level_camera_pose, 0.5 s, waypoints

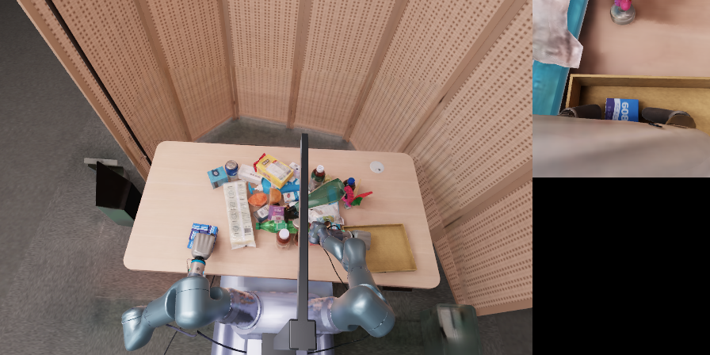R 416 1290 457, -5 76 65, 100 1 7, 43, tips -28 91 115, -46 131 134, -46 75 91, -54 66 72, -70 68 55. L -249 1260 389, 4 98 21, 17 -21 96, 32, tips -4 93 118, 12 124 139, 18 75 88, 38 80 89, 57 85 83. Camera 1308, 0 86 51, 100 -1 0
R604822364495576565600501507043t500500500i500500500m500500500r500500500l500500500 L438815347504598521517479596032t500500500i500500500m500500500r500500500l500500500

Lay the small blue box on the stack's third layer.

R604823364495576564600500508046i500499500 L438815348504598521517479596016t500499501
